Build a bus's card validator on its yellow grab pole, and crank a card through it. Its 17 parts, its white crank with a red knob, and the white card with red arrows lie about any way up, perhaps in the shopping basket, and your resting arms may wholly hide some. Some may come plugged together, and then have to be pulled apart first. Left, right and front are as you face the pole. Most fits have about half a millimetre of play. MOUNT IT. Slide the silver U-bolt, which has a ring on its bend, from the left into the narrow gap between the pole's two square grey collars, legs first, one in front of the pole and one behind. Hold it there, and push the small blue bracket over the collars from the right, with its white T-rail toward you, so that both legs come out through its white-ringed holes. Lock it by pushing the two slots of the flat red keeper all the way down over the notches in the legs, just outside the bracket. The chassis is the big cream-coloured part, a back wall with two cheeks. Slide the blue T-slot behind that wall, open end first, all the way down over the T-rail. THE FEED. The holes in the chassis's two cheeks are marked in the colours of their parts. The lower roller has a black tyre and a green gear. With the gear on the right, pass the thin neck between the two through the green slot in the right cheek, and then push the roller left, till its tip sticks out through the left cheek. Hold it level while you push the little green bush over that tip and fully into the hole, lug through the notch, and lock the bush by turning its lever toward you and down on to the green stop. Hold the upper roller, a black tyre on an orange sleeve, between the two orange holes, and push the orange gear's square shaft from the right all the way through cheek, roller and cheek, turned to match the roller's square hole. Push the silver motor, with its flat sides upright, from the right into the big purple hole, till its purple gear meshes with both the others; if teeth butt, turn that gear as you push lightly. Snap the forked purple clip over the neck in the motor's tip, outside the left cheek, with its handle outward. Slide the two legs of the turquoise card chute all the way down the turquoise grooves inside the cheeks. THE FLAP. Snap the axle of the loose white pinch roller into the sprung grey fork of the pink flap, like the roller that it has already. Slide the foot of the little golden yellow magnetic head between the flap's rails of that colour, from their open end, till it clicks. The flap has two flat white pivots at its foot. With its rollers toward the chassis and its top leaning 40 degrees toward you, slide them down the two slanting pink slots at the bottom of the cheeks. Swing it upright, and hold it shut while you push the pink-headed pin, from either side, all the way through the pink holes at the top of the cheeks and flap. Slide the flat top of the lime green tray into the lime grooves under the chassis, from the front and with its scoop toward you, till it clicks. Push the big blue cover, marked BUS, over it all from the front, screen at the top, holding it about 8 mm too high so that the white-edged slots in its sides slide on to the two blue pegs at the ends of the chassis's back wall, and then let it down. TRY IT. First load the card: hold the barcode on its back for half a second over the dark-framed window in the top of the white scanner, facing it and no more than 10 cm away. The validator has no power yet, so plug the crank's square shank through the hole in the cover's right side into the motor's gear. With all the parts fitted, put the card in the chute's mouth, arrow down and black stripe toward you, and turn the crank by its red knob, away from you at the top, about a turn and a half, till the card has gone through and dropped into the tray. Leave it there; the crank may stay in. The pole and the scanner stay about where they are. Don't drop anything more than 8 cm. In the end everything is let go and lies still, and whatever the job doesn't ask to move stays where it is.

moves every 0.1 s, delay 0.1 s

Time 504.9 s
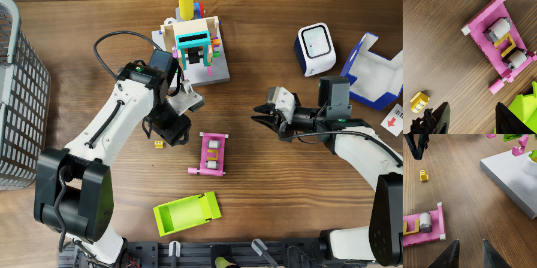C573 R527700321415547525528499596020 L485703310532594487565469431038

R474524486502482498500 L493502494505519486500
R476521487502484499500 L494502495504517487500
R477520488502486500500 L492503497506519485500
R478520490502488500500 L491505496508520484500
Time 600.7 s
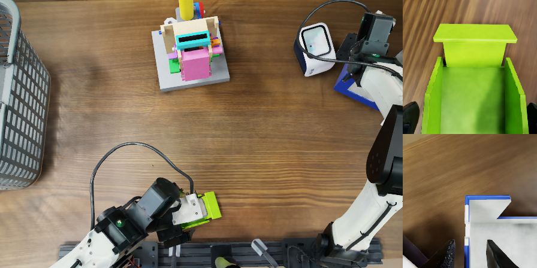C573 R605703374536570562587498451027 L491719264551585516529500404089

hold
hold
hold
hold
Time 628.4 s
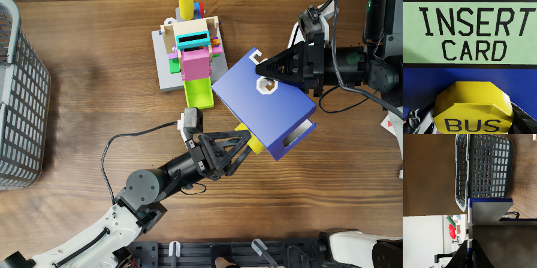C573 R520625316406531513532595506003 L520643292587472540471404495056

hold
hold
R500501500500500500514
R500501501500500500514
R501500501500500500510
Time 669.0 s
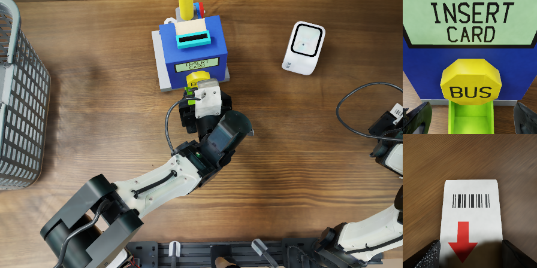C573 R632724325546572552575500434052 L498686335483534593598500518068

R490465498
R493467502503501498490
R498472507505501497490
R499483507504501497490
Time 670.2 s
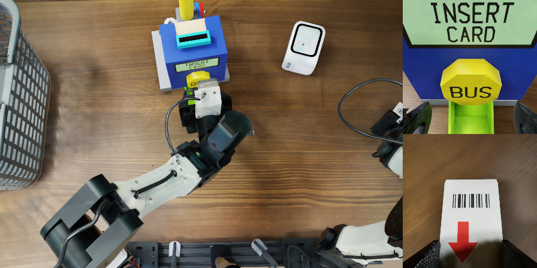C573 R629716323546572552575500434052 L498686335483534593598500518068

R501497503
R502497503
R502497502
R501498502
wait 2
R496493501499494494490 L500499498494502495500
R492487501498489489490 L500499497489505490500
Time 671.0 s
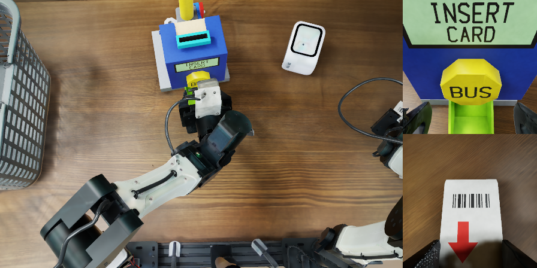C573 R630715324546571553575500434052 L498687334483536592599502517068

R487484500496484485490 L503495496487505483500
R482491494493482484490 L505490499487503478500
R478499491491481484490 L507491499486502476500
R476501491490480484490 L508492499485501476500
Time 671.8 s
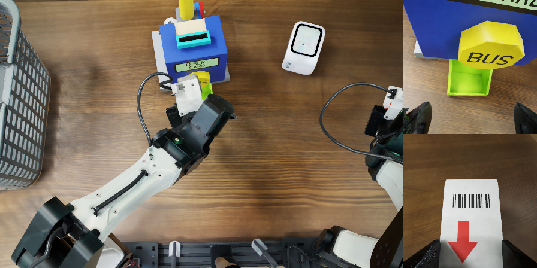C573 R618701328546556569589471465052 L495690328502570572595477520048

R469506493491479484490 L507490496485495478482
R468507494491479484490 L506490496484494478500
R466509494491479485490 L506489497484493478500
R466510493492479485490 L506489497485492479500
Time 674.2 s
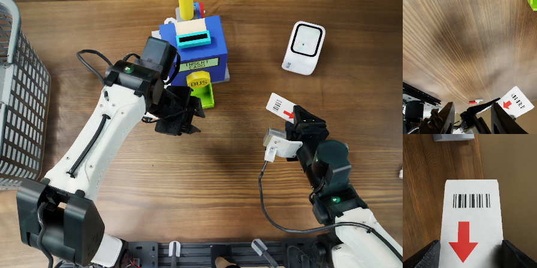C573 R548692320477535591509408538052 L498685311556583493525492597030

R466510482503480483490 L509497503483491492500
R468509482504481483490 L507497504490494494500
R468508482505481482490 L504497504494497496500
R468506482506482483490 L503498504496498497500
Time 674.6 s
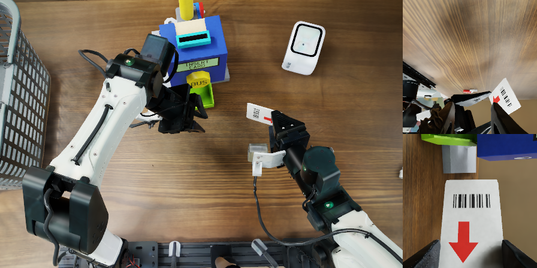C573 R535691315462533587488405531052 L499685311560579487518502598030

R481508487504488487490 L502499505497498498500
R484505490504490488490 L502500505497498498500
R485504490504490489490 L501500504497499498500
R482502490505490489490 L501500502
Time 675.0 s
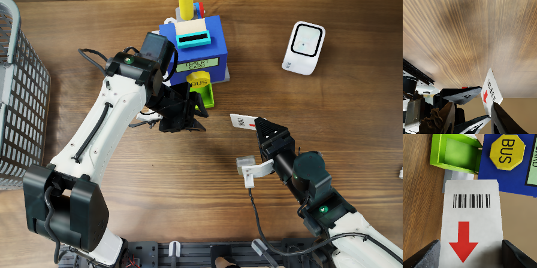C573 R527690310454532583475406522052 L500684312562577486517504599030

R487502493504492491490
R489502495503494492490
R491501496503495493490
R491500496503495494490
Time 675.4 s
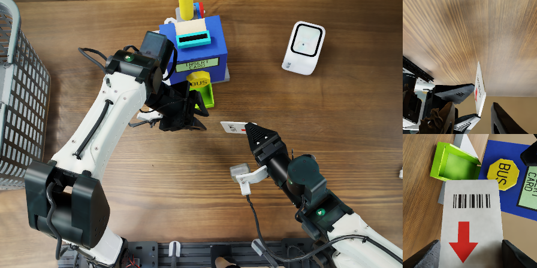C573 R523689308449531580468407515052 L500684312563577486516505599030

R492502496502496494490
R492501497502496495490
R492501497502496495490
R493502497502496495490
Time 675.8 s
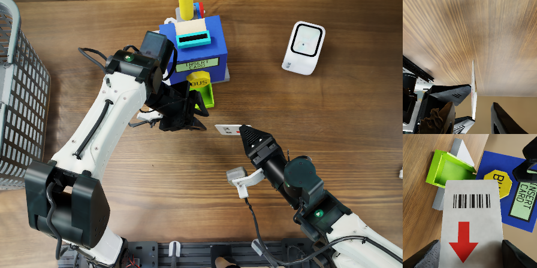C573 R520688307446530579464407511052 L500684312563577486516505599030

R495503498501497496490
R497504499500498496490
R498504500500499497490
R498504500
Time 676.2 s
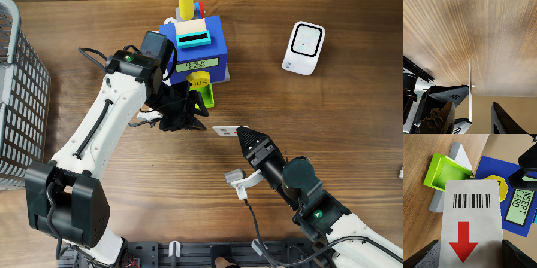C573 R519688306445529578462408508052 L500684312563577486516505599030

R499505500
R499505500
R500505500
R500504500
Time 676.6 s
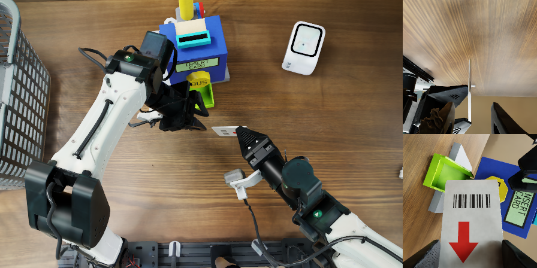C573 R519688306445530578461408508052 L500684312563577486516505599030

R500503500
R500502500
hold
hold
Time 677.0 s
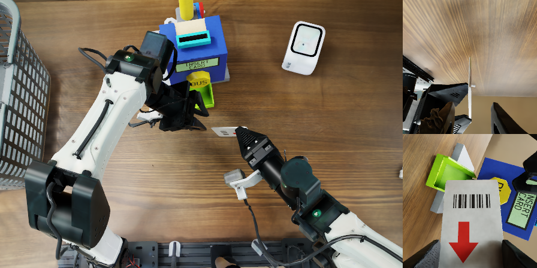C573 R519689306445531578460409508052 L500684312563577486516505599030

hold
L506506498499500500500
L511510497498500499500
L513513495497500499500
L513515491495500499500
L512516488494500500500
L511515489495500500500
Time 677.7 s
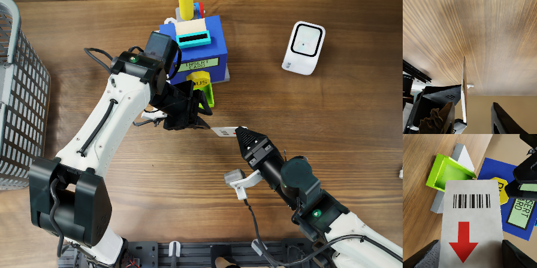C573 R519689306446531578460409509052 L503686313564576486516504599030

L508512490495500500500
L507512490495500500500
L508513490496500500500
L509514489496500500500
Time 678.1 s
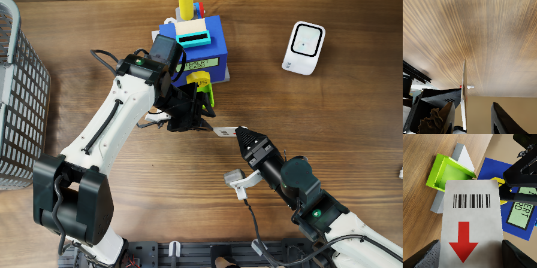C573 R519689306446531578460409509052 L504688313564576486516504599030

L508513489496500500500
L505511490496500501500
L504509491496500501500
L503508491496500501500
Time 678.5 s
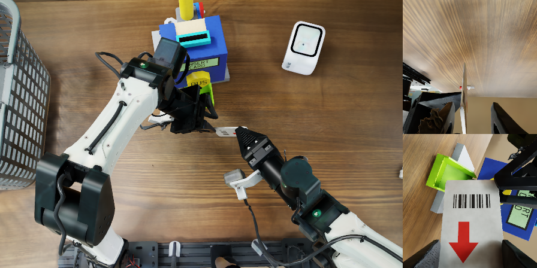C573 R519689306446531578460409509052 L505690312564576486516505599030

L503508491496500500500
L503507491497500500500
L503507491497501500500
L503505493
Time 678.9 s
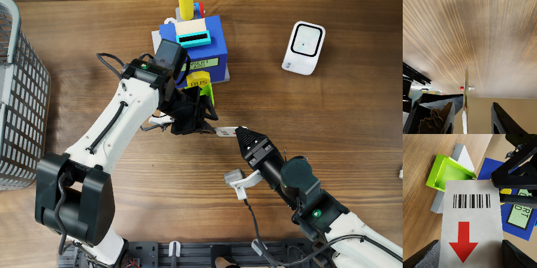C573 R519689306446531578460409509052 L506691311563576484516507598030

L502502496
L501501498
hold
hold
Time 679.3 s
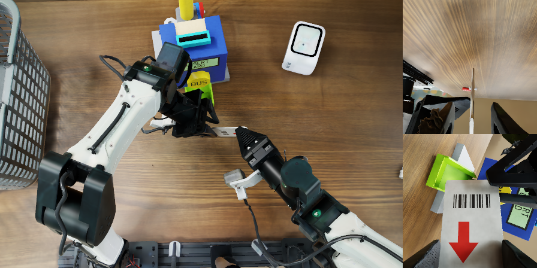C573 R519689306446531578460409509052 L506691310564575483517508598030

hold
L500500500500500500470
L500500500500500500470
L500500500500500500491
hold
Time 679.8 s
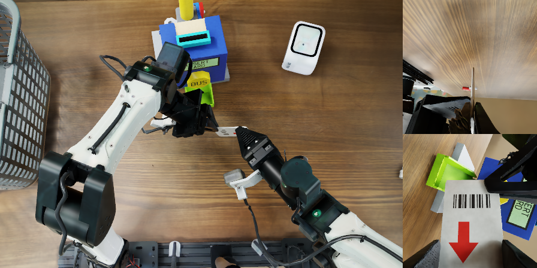C573 R519689306446531578460409509052 L506691310564575483517507598003

hold
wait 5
R500500500500500500514
R500500500500500500514
R500500500500500500512
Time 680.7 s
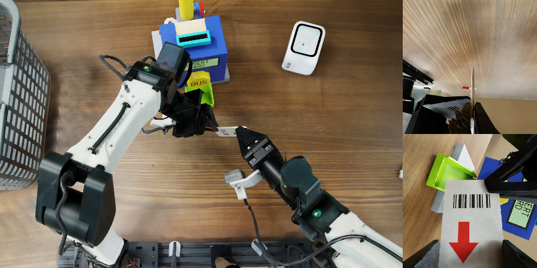C573 R519689306446531578460409509065 L506691310564575483517507598002

hold
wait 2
R503499496
R506498492
R510494485
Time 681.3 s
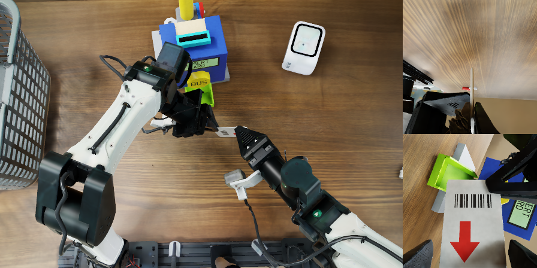C573 R520688305446531578460409509065 L506691310564575483517507598002

R514493480
R526496490497506505500
R536500503495512509500
R543508511491517513500
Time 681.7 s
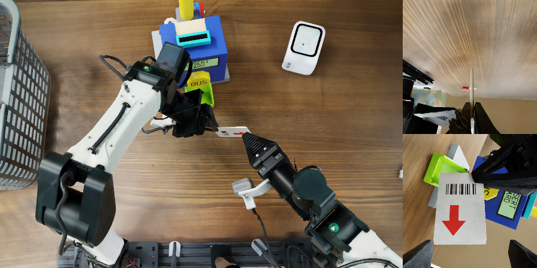C573 R526682302448527581465407508065 L506691310564575483517507598002

R543514511489517514500
R542517508488517515500 L510498505507504500498
R541518506488517516500 L521496509514508499498
R539519504488517517500 L531494513520511499498
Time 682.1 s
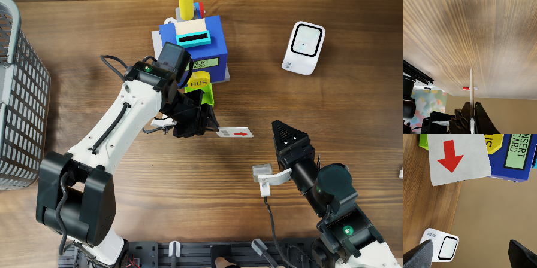C573 R541681307462527588480404521065 L509691310564575484520504598003

R539520503488517517500 L533492517523512499498
R538522501488517517460 L533489521525511499498
R538521500489517517460 L534486524527511498498
R536522498489517518475 L536484525528510498498
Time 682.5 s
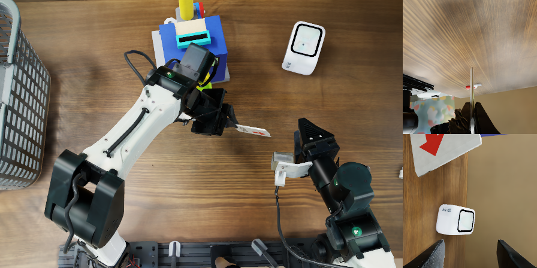C573 R554682310476529592500405530026 L521690314565575492531483593003

R536523497489517518493 L538483526528510498498
R534523496489517518500 L538483527528509497498
R533522495490517518500 L538482528528508497498
R521518496493511514500 L526485522521505498498
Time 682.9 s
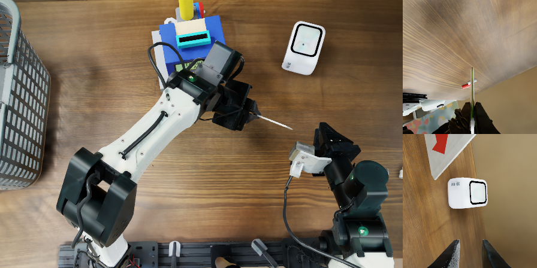C573 R566686310490535593520409536020 L534687320569573503540459582003

R521517495493511514500 L527484523521504498498
R523519494492513515500 L531482528524504496498
R520518494493511513500 L528482525522503497498
R520515494494512514500 L528484525521502497498
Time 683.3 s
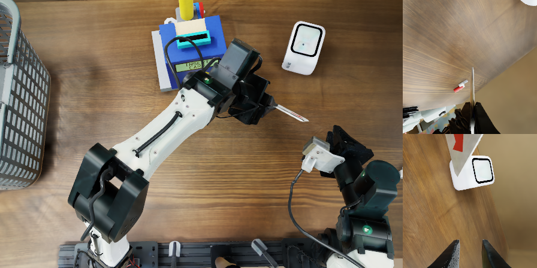C573 R574688309498539592535414537020 L543685324572569511542445572003

R523516493494513515500 L531482530523501496498
R520514494495512513500 L528482529522501496498
R520513494496512514500 L527484530521500496498
R521513493495513515500 L529484535523499495498
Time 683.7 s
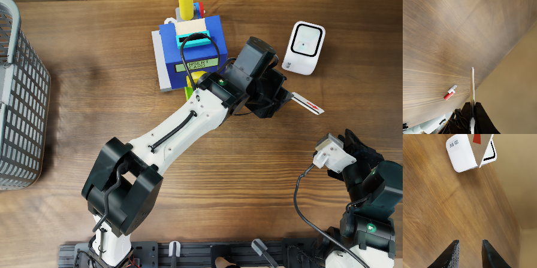C573 R581690308505542590547419535020 L552684331576562520540432561003

R519512493495512514500 L526484533522499496498
R518510493496512514500 L523488535521497497498
R520506493498513513500 L524488540522496495498
R520505493498513513500 L522488541522495495498
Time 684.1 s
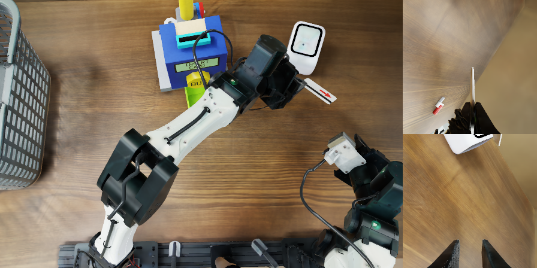C573 R588694306512548587561427532020 L561683340580552530535419548003

R519506492498513513500 L517493543521494496498
R520506492499513514500 L515494546521493496498
R519506492499513514500 L513493545521493496498
R520508491498514515500 L511495547522491496498
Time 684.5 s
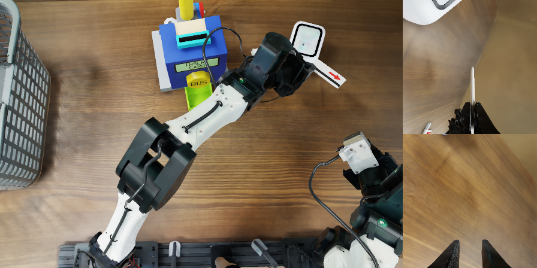C573 R595696304519552583572435525020 L567685351581542541529411535003

R522508489498516516500 L511495549525490495498
R517506492499513513500 L507492539520491496498
R518506491500513514500 L505495536520491497498
R521507489500515515500 L506491538523490495498
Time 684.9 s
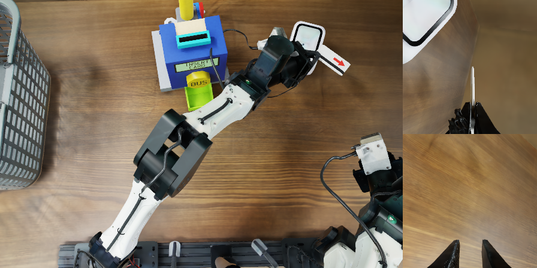C573 R602698301524557579582445515020 L571689360581529551522405520003

R525510486499518517500 L507490538527489494498
R525511485499519518500 L505498534526487495498
R525511485500519519500 L502501529526486495498
R525511484501519519500 L500498526526486495498
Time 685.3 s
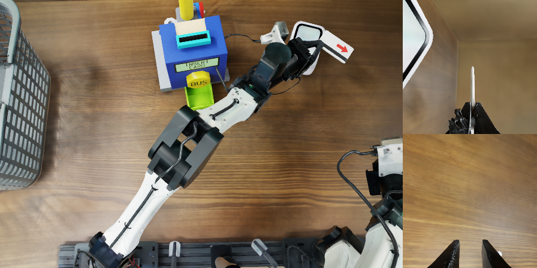C573 R612702297529564571591459500020 L574690370578507562512401496003

R525512484501519519500 L499496518526486495498
R525513483501519519500 L498493512526485494498
R523513484501518517500 L499491508518488496498
R519512486502516515500 L498490507511491499498
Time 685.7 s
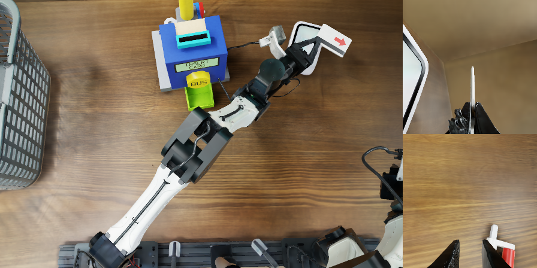C573 R621707291530571563595475482020 L574694372572488568508403475003

R515511488502513513500 L497483507507493499498
R510506492503510509500 L496476508507494498498
R509504494503508507500 L497477507507495497498
R508504494503507507500 L497477507507495497498
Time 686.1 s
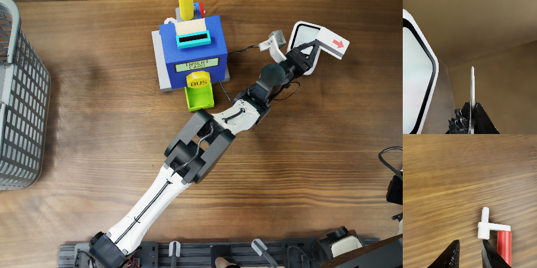C573 R625710288530574560595485472020 L574694373570488570509404474003

R509505494502507507500 L498483505505496498498
R508505494502507506500 L498494503502497500498
R507504495502506506500
R507504494502506506500
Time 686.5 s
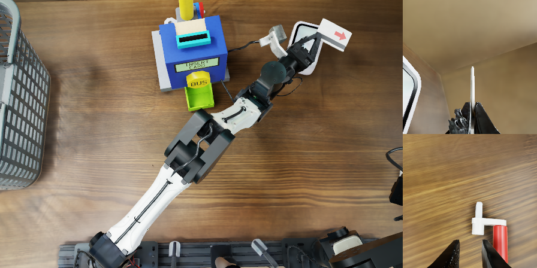C573 R627712287529576558594489467020 L573690374567483572509405470003

R507504494502506505500
R504503495502505504500
R502502497502504504500
R502501498503503503500
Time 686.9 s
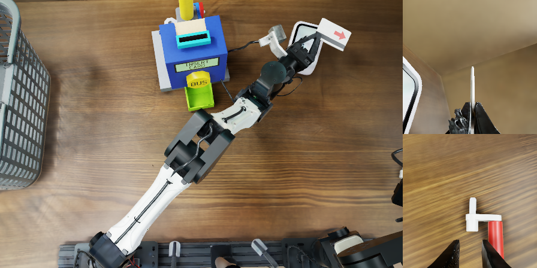C573 R629713286529577557593492464020 L573690375567483572509405470003

R502501498503503502500
R501501498502503502500
R500501498502503503500
R499502498502502503500
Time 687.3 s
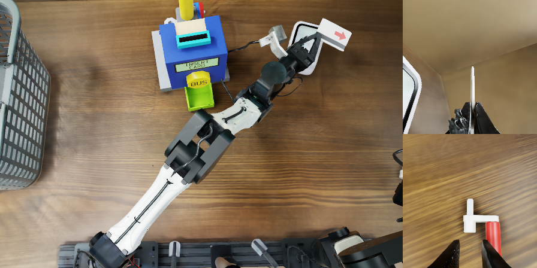C573 R630712286529576557592492463020 L573690374567483572509405470003

R499502499
R498501500
R499501500
hold
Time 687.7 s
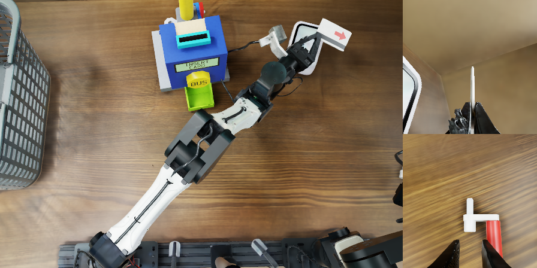C573 R630713285529576558592495462020 L573690374567483572509405470003

hold
R499507499 L491500501498500496498
R500513499499499501500 L484501502496501492498
R498516499 L481505503495501492498
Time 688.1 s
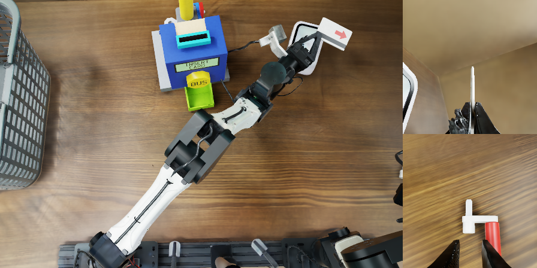C573 R631713286529575559592494462020 L572688374567479571505405468003

R495516499499498503500 L481509503493501493498
R494513499 L479506505494501494498
R493512499 L479504506494501494498
R493511499 L481500505495501494498
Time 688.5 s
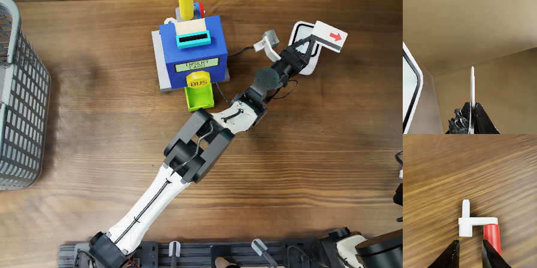C573 R631716286528576559592496462020 L568692373566479572498404473003

R493510499 L484496504496501494498
R494511501498498502500 L488495503497501496498
R494513503 L491494503498501498498
R495511502 L492493503
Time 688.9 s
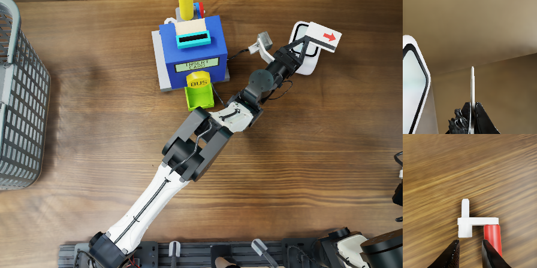C573 R632718286527576559592496462020 L566693374565478573494403476003

R494508502 L492493503
R494506501 L492492503
R494506501 L492492503
R493506501 L493490503
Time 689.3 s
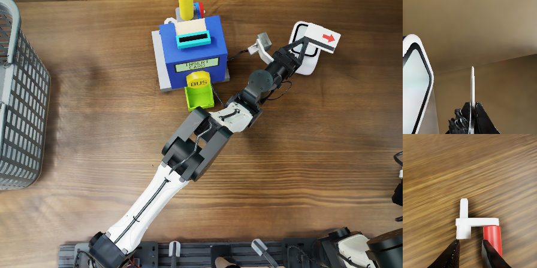C573 R632719287527576559592497462020 L565695374565480573495403478003

R494505501 L495486502
R494505500 L499486500
R496504499 L501490499
R497503499 L501498499
